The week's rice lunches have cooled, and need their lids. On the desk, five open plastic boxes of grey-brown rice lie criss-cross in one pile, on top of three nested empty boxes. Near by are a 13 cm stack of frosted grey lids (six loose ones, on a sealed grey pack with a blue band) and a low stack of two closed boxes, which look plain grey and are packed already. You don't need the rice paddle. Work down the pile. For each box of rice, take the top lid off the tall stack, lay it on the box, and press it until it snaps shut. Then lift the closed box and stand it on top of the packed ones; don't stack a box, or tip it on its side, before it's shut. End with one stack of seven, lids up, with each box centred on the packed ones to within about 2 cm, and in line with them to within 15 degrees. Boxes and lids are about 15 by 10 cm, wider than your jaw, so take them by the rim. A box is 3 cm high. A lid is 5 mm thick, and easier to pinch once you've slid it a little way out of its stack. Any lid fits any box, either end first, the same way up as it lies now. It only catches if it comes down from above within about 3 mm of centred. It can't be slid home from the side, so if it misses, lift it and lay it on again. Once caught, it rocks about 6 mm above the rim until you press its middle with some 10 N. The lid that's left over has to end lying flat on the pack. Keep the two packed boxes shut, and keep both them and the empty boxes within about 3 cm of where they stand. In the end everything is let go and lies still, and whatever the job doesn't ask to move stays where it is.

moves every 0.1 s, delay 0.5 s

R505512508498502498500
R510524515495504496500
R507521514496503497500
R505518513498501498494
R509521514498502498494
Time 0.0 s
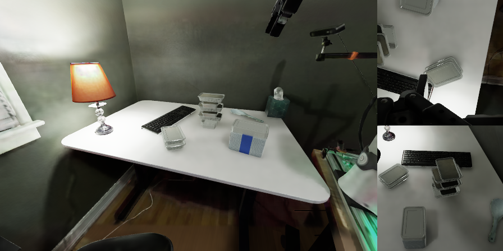C526 R552492361480595523471517406089e676445300

R512531520497503497495
R505518514
R505516511499501499493
R509520514498502498493
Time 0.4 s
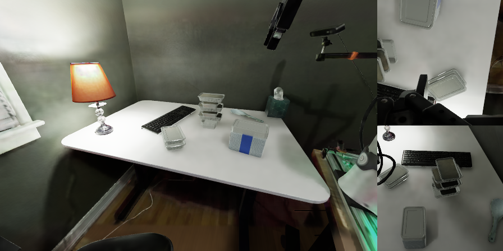C526 R555500366485597519468513406088e673443301

R513531521497502497494
R505519514
R505517512498501499493
R509521514498502499493
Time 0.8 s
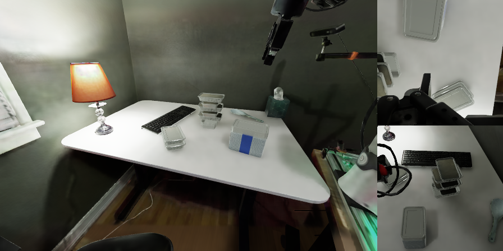C526 R558509371488598516466511407081e671441302

R512531521497503498495
R505519514
R505517512498501499500
R509520514497502498500
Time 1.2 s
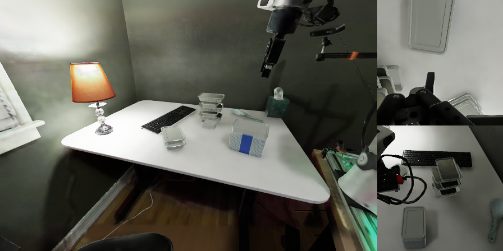C526 R562518377491599512464509407074e667439304

R511528519497503498500
R505519514
R504513509498501499491
R506512508497502498491
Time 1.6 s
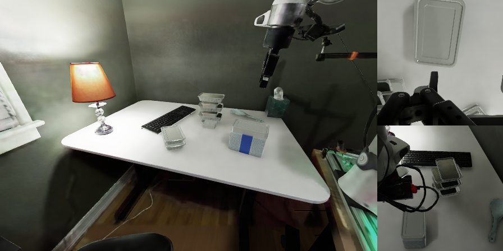C526 R566528383494599509461506408069e663436307

R505513511497502498493
R502510508498501499500
R503507505
R503506505499501500500
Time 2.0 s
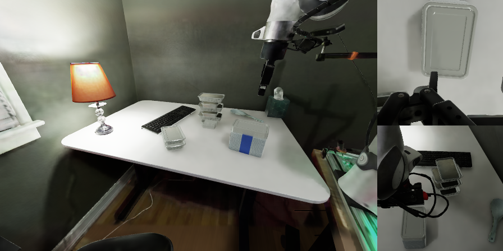C526 R569537388496600506458504409067e658434310

R501506505499502500500
R501506504
R501505505499501499500
R502504504
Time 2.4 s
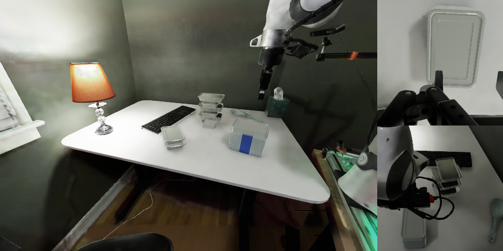C526 R571541391499600502456501410060e654432313

R501503503
hold
hold
hold
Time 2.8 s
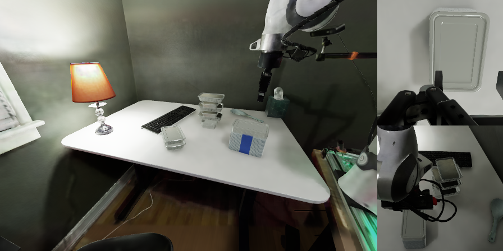C526 R572544393500600501455501411060e652431315

R496514500498500501500
R493529499496501502500
R490539499495501503500
R492524500497500502500
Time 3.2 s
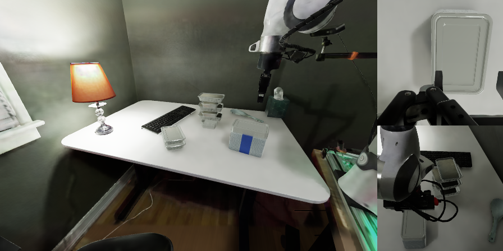C526 R572545393500600500454501411060e649431317

R494518499498500502500
R495519498498501501500
R494525499498501501500
R494520500
R495512500499500501500
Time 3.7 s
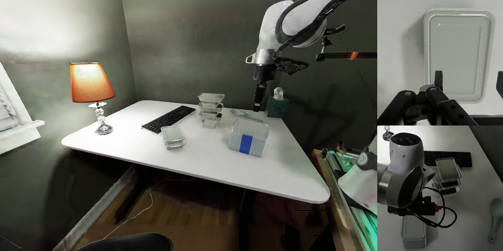C526 R570557393498600495454495411060e643429323

R498510499
R498510500499500501500
R498509500
R498507500499500501500
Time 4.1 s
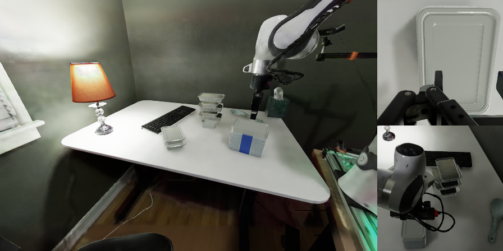C526 R568565393497600493453492412060e637429327

R498508499
R498508499
R499506500499500501500
R499503500
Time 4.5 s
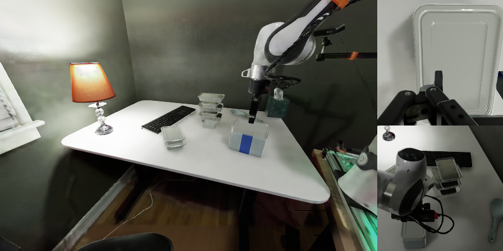C526 R568568393496600492453491412060e633429330

hold
hold
hold
hold
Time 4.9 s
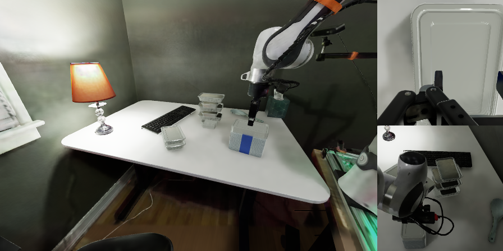C526 R567571392496600491453490412060e631429331

R499501500
R499502500
R500503500
R500504500
R500504500
R500504500
R500503499
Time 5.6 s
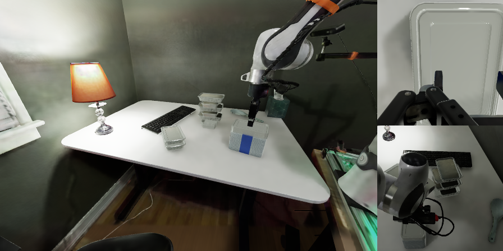C526 R567572392495599491453489412060e630429332

R500500500
hold
hold
hold
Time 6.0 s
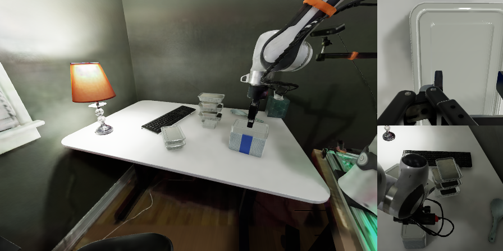C526 R567573392495599491453489412060e629429333

hold
R500501500
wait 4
R501498501
R501494501
R505494508
R509495514
R510497515
R506499509
R503499506
R504500507
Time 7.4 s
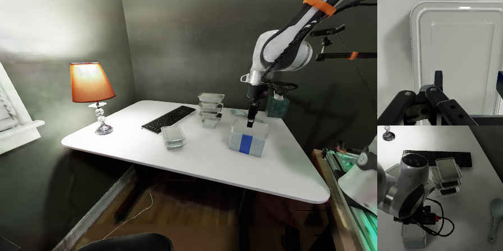C526 R567572393495599491453489412060e629429333

R504500508
R503500506
R502502503
R501505502
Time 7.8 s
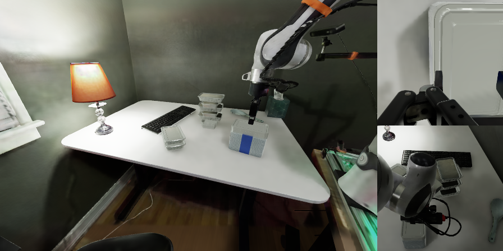C526 R570572398495599491453489412060e629429334

R500505501
R499502501
hold
hold
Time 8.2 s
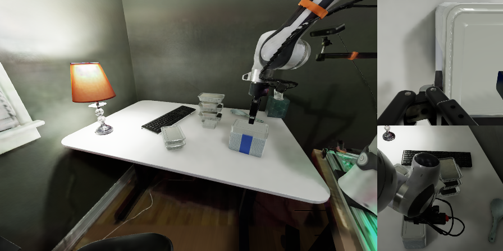C526 R572572400495599490453489412060e628429335

hold
hold
hold
R499499497
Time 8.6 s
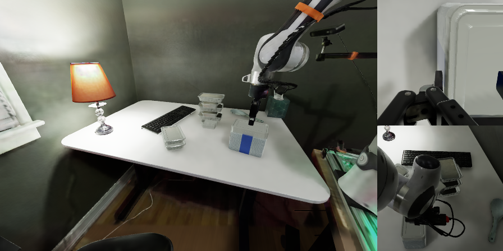C526 R572574400495599491453490412060e626430335

R498499495
R496499491
R495500489
R494500488
R494500489
R497500494
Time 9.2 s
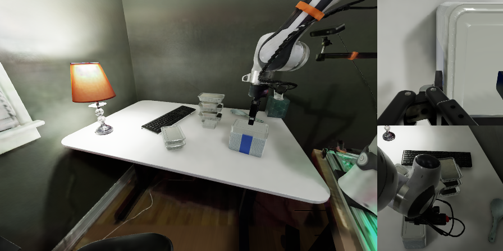C526 R571573399495599490453489412060e627430335

hold
R501497502
R501493503
R501481501506500496500
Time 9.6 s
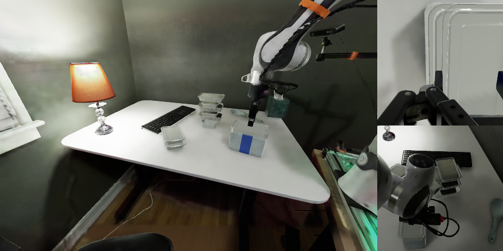C526 R569573395495599490453489412060e628429334

R501472498511500493500
R500470494515500491500
R501475492515500492500
R499481493516501491500
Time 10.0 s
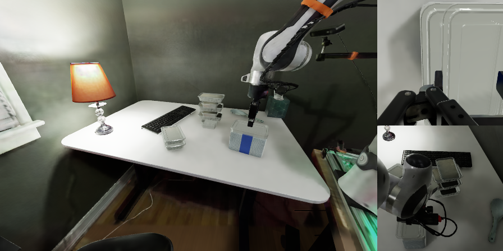C526 R568572395495599491453489412060e631429331

R498483490516501491500
R498485490516500491489
R498487490516500491489
R498490490517501491483
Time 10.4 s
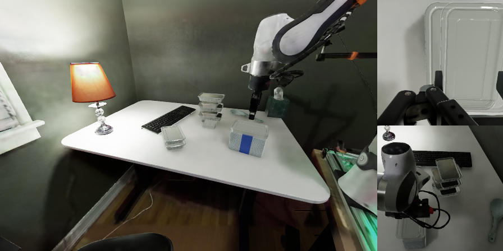C526 R568561394505600509454510412060e638429323

R497491490517501491493
R496492490516500491486
R496492491516500491493
R496496495509500495492
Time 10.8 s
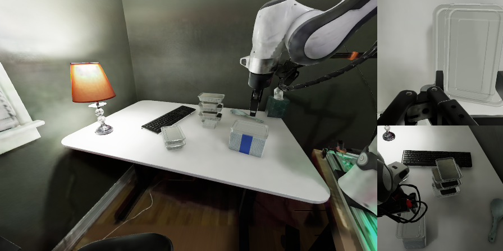C526 R567554389517594531456535417049e640429315

R496498495509500496489
R498497496510500495492
R496498493511500494492
R496499493509500495500
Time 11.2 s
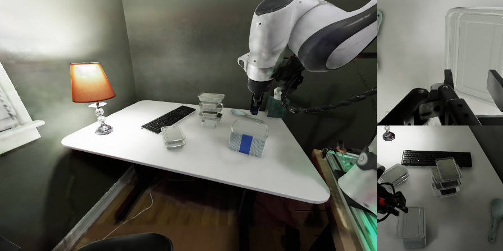C526 R566550385529581551462559428038e638429312

R497497497510500494500
R497498494511500494500
R496499494512500493488
R497499497514500492488
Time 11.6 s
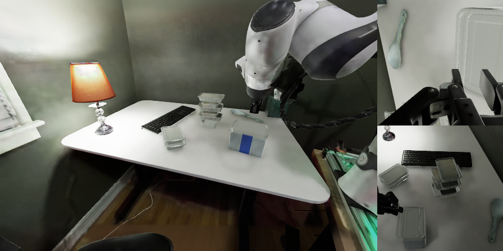C526 R565549382534571562467570437026e633429312

R497500498510500495490
R497501499503500499500
R499498501
hold
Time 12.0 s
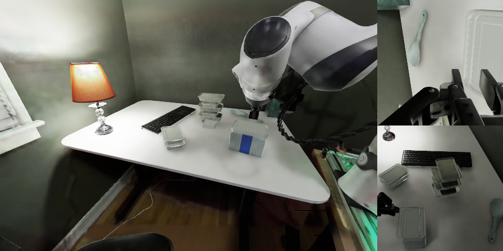C526 R564548381539558571473582449025e626429315

R500502499
hold
hold
hold
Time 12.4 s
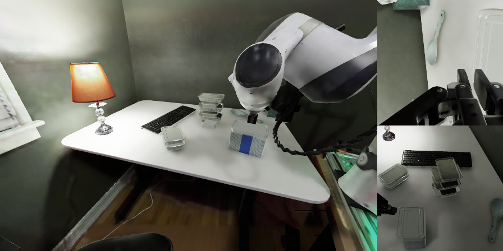C526 R563547380542550576477587456015e619429318

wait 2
R495509492507500496500
R489518485513500493500
R486530483517500491500
R487531491515501492500
R491521497510501495500
R492522497510500495500
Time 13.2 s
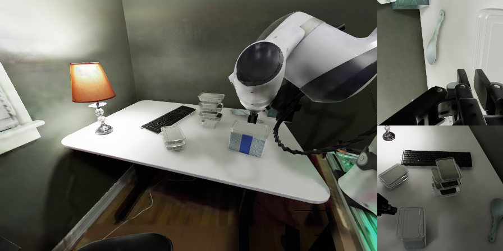C526 R563548380542547577478588458015e613431321

R493521498512499494500
R495524498511499494500
R498519504510500496500
R500508511509501497500
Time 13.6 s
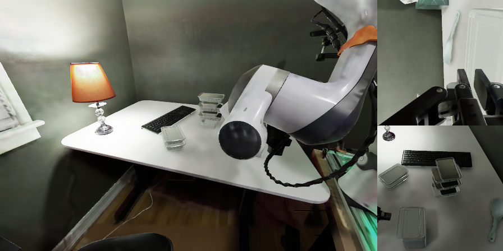C526 R559561374547526584489597477015e588442333

R502510510508500496500
R500512506506499496500
R500503507503499498500
R502498507
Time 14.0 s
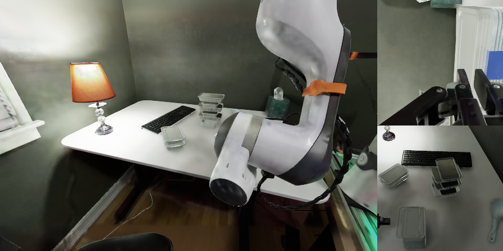C526 R558569373548510587496600491015e572457337

R503498508
R504499508
R504499509
R503499508
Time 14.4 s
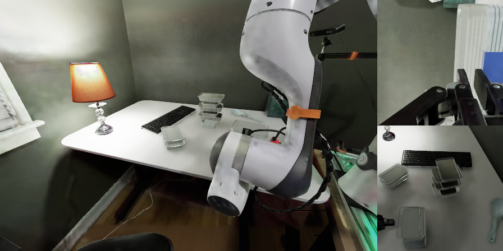C526 R559573376548500588501600499015e566463338

R501499505
R500499502
hold
hold
